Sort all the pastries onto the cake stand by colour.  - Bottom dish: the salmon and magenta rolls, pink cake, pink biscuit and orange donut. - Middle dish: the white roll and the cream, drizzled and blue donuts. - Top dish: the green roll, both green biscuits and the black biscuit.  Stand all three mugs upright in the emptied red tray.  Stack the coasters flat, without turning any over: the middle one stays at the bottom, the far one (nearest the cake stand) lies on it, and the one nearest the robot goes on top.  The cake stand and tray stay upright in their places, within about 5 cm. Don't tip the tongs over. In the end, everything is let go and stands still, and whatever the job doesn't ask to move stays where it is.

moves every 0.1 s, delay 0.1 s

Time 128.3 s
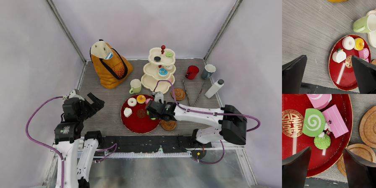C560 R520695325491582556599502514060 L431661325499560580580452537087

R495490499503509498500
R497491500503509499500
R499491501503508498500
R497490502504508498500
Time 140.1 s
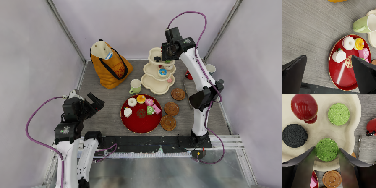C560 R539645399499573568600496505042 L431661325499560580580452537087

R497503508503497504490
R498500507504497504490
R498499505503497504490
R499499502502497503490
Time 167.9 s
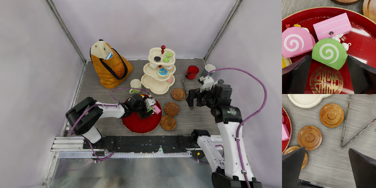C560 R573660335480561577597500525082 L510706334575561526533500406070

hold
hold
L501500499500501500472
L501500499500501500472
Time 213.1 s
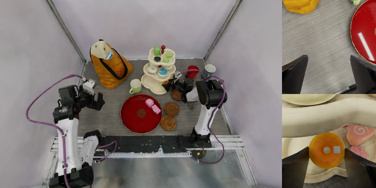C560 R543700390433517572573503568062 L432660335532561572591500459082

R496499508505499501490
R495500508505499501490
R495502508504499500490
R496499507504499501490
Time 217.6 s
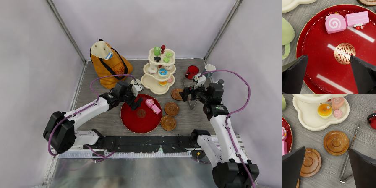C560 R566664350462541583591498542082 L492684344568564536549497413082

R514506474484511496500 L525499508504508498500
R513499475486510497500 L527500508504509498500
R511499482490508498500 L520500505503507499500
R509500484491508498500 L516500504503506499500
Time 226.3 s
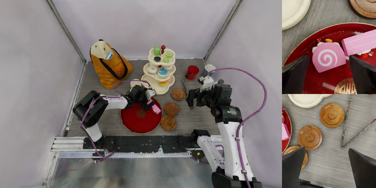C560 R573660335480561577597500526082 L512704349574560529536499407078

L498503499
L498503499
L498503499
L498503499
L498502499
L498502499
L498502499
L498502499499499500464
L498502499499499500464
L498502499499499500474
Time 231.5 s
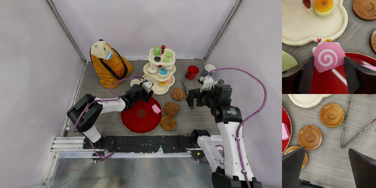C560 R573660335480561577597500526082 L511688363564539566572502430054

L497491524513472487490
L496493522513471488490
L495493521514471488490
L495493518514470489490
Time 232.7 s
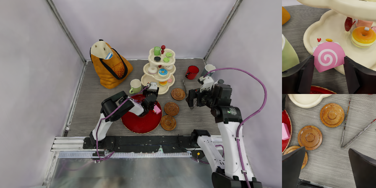C560 R573660335480561577597500526082 L513693378509509599600503491054

L494504525502496497490
L497508522
L499510520
L500508514
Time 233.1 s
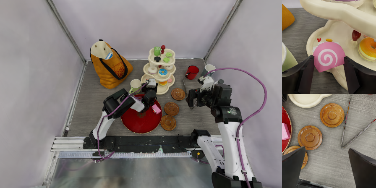C560 R573660335480561577597500526082 L511694386503507600600500497054

L501511511
L501512509
L502512510
L501510508
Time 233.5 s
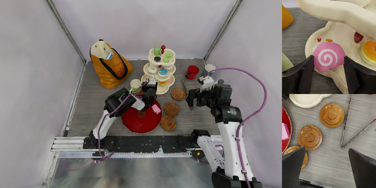C560 R573660335480561577597500526082 L511696389503507600600500497054

L500508507
L500508506
L501510506
L500512506
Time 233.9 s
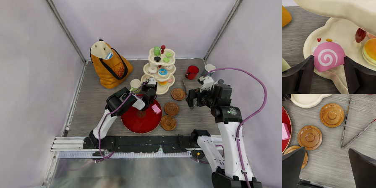C560 R573660335480561577597500526082 L511698391503507600600501497054

L500509505
L500506503
L499504502
L500503502
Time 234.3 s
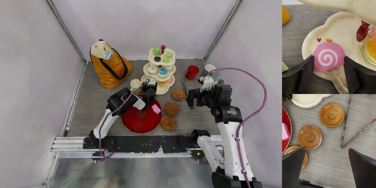C560 R573660335480561577597500526082 L511700392503507600600500497054

L500503502
L500503502
L500503502
L500502502
L499501501
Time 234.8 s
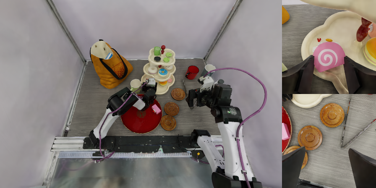C560 R573660335480561577597500526082 L511701392503507600600500497054

hold
hold
hold
L500500500500500500518
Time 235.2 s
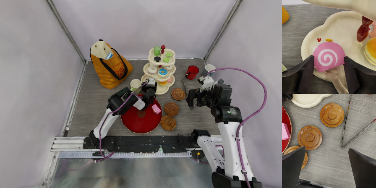C560 R573660335480561577597500526082 L511701392504506600600500496054

L500500500500500500518
L500500500500500500515
hold
hold
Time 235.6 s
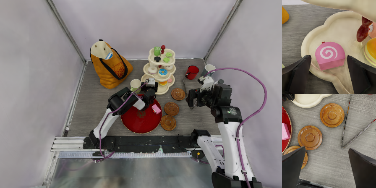C560 R573660335480561577597500526082 L511701392504506600600500496070

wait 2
L499498494
L499495488
L499493481
L498490476
L499481470
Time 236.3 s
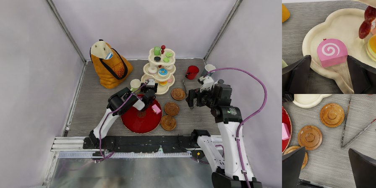C560 R573660335480561577597500526082 L510703391504508600600502496070

L501472466502499497500
L501467462502500496500
L499468459502501496500
L500473456499506497500
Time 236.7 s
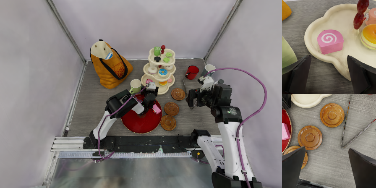C560 R573660335480561577597500526082 L511700381506509599600503494070

L501477455497511497500
L504481457495516497500
L506486459493521498500
L509492461491524500500
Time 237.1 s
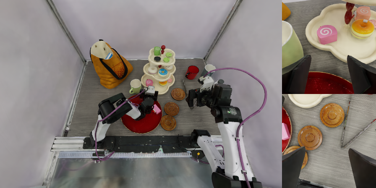C560 R573660335480561577597500526082 L510693369516510598599502484070

L511497461490527502500
L513500461490528503500
L514502460490529504500
L513503460490529505505
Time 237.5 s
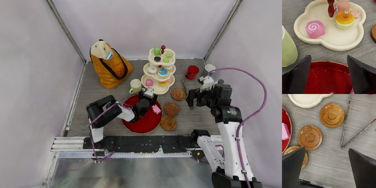C560 R573660335480561577597500526082 L512690360538516591592500461070

L511503460490529506505
L509503460490529507500
L508504459491529508500
L504506469493521508500
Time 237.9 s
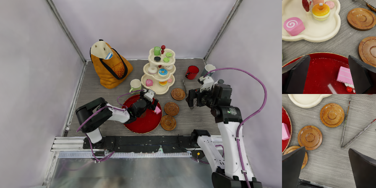C560 R573660335480561577597500526082 L517689350560524576579499438075

L502509471494519508500
L500509473494518508500
L499508474495518508500
L497504480496513506500
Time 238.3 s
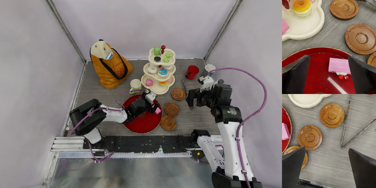C560 R573660335480561577597500526082 L519689344572531562566499425075

L497504481497511505500
L498504482497510505500
L498503482497510505500
L498501483497510504500
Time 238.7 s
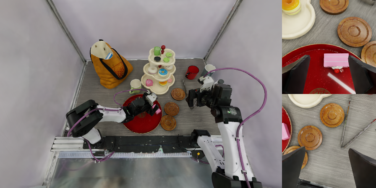C560 R573660335480561577597500526082 L520690340577535554558500418075

L498499484498510504500
L498498485498510503500
L498497489498507502500
L498496492499505501500
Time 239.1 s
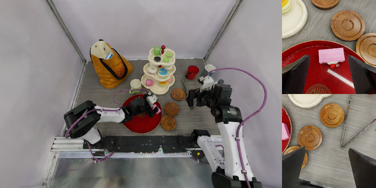C560 R573660335480561577597500526082 L520691336580539546550500414075

L499496495
L499495496
L499495497
L498495497
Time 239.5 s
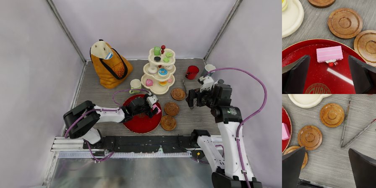C560 R573660335480561577597500526082 L520691335581540544548499412075

L499495498
L499496498
hold
L499502499
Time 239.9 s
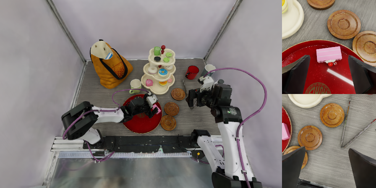C560 R573660335480561577597500526082 L520689335581539543547499412075

L499502499
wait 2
L503514502
L506525503
L507526503
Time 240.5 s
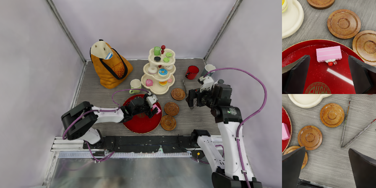C560 R573660335480561577597500526082 L520690335581539543547499412075

L507530503
L507523503
L509519504502500497500
L507519504
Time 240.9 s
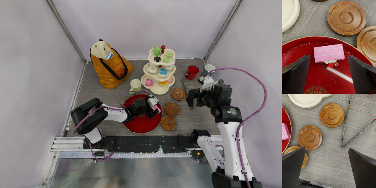C560 R573660335480561577597500526082 L521699336580542543547499412075

L505514503
L505510502502499498505
L505509501501500498505
L504511501
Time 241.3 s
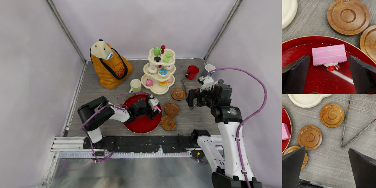C560 R573660335480561577597500526082 L523703337580541543547499412077

L503513503
L504513502
L504511502
L504507502
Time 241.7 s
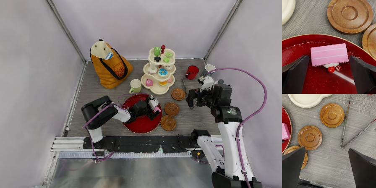C560 R573660335480561577597500526082 L523706337580542543547499412079

L504503501
L504501501
L503501500
L503502501
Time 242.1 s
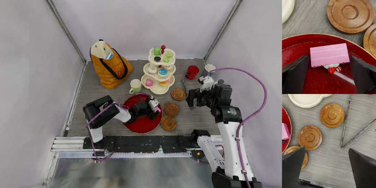C560 R573660335480561577597500526082 L523707337580541543547499412079

L502502500
L501502501
hold
hold
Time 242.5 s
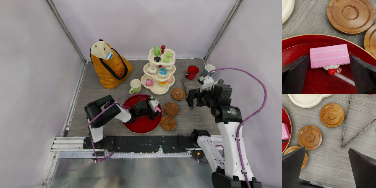C560 R573660335480561577597500526082 L524707337581540543547499412079

hold
hold
hold
L499501500500499500470
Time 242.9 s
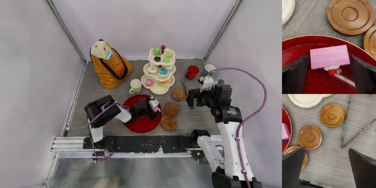C560 R573660335480561577597500526082 L524707338581540543547499412079

L499501499500499500470
L499501500500499500478
L499501501500499500486
L499501500500499500487
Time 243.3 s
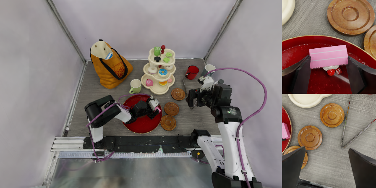C560 R573660335480561577597500526082 L524707338581540543547499412063

L499501500500499500487
L497495501
L495489501
L493479502
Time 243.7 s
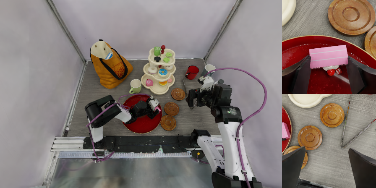C560 R573660335480561577597500526082 L524707338581539544548500412063

L490469503
L488460505
L486459506
L489475502498502502490
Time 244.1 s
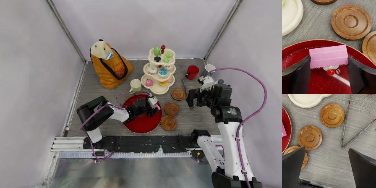C560 R573660335480561577597500526082 L522698339581537546550500413063

L494488498498503503490
L499497496498504503490
L501497497499503503490
L503493499500503501490
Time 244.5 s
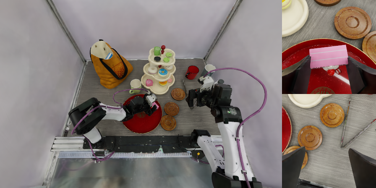C560 R573660335480561577597500526082 L519696340580540546550499413063

L503491500501503500490
L504490500501503499490
L502491500
L501494501
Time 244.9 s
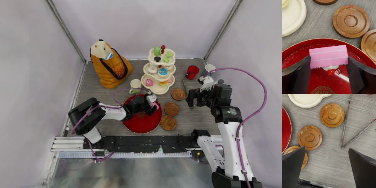C560 R573660335480561577597500526082 L520695339580541543548499412063

L500497501
hold
hold
hold
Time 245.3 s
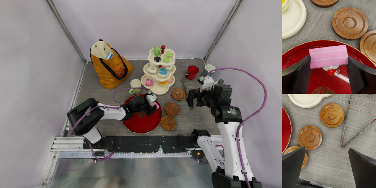C560 R573660335480561577597500526082 L520694339581540543547499412063

L498495513503494495490
L496489525506489491490
L494488538509482487490
L492492545510477486490
L491502546508473488490
L489506546507471489490
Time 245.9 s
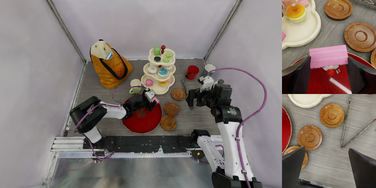C560 R573660335480561577597500526082 L519690349578528556558501418063

L491505548507470490490
L494501552507469489490
L503500553507474490490
L507501551505480492490
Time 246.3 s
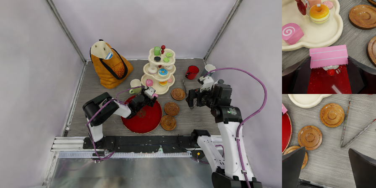C560 R573660335480561577597500526082 L518694362563521574576503435063

L510505544503487494490
L509509538501491496490
L505510523500494497490
L505514516499496498490
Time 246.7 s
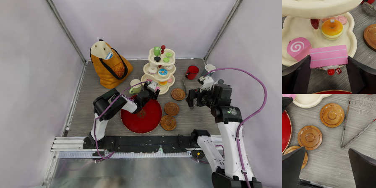C560 R573660335480561577597500526082 L523693375555515582583502444063

L504517513498497499490
L503515511498497499490
L502518511498497499490
L501520508498497500490
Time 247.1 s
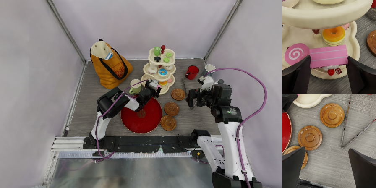C560 R573660335480561577597500526082 L525694379555513583583501445063

L502522508498498500490
L501520506498498500490
L499518505498498499490
L500516504
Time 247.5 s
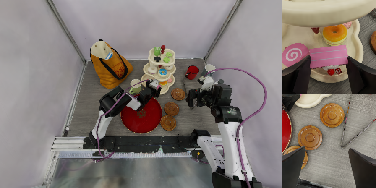C560 R573660335480561577597500526082 L526698381554514583584502445063

L501517503
L501519503
L500516502
L500512502
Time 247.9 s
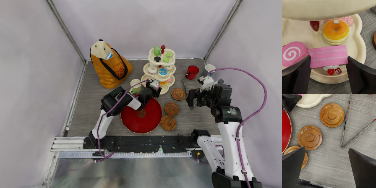C560 R573660335480561577597500526082 L526701382553516583584502446063

L500507502500499497490
L500505502500499497490
L500506501500499497490
L500507501
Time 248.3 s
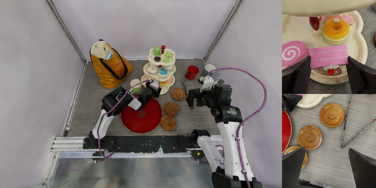C560 R573660335480561577597500526082 L526701383553515583584502446063

L500507500
L500504500
hold
L500498501
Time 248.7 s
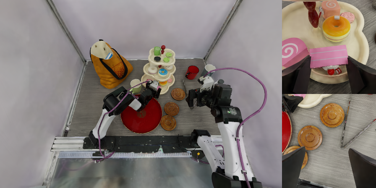C560 R573660335480561577597500526082 L526704383553515583584500446063

hold
hold
hold
hold
L499501500499499501516
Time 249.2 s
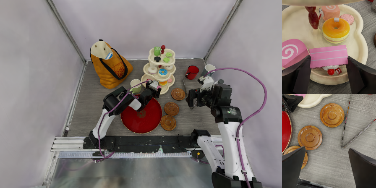C560 R573660335480561577597500526082 L526703383553514583584499446063

L499501500499500501516
L499501499499500501514
L499502499
L499502499
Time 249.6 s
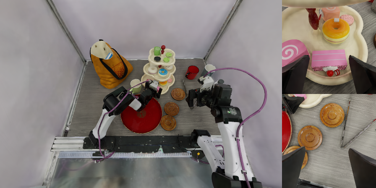C560 R573660335480561577597500526082 L526703383553514583584499446077

L499502499
L499502499
L497497495
L494491491
L490484485
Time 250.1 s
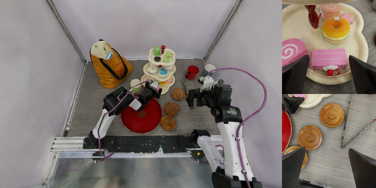C560 R573660335480561577597500526082 L526703383553515583584500446077

L487476480
L485468474
L483465471
L481467468499500500500
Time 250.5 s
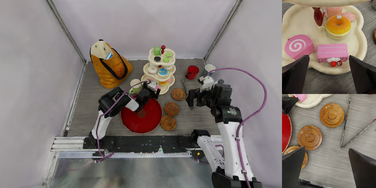C560 R573660335480561577597500526082 L521699379552516584585500447077

L480469467496501502500
L480472478491501506492
L479476487486501509492
L481485496482502513487
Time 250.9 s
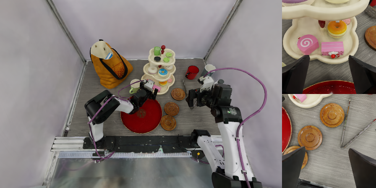C560 R573660335480561577597500526082 L516687371552518583585499447073

L483493501478502515493
L482497505476503516488
L481501502474504518492
L478503498473505518487
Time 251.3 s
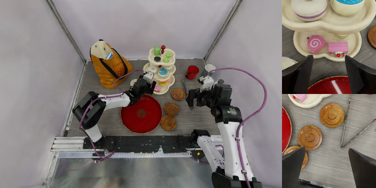C560 R573660335480561577597500526082 L512679375549536580585500448060

L476502495472505519492
L472505491472505518488
L470510488472505518492
L473521485475506517494
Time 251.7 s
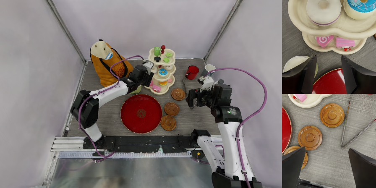C560 R573660335480561577597500526082 L506671380544555571585499448046

L475529482477506516492
L479527481481506514493
L483520483485506511495
L487513487489505508500
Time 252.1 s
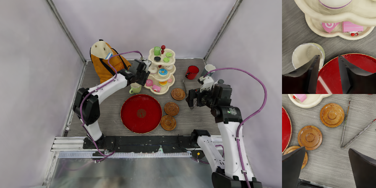C560 R573660335480561577597500526082 L499675378537572558585500447036

L488509490490505506500
L489509492491504506500
L490509494491504506500
L492509494492504505500
